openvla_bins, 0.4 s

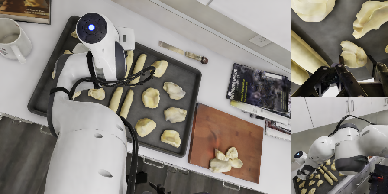R -122 -196 757, -1 -13 99, -72 -69 -10, 42. Camera 724, 32 -20 -93

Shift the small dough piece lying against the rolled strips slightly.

133 124 120 129 128 126 5
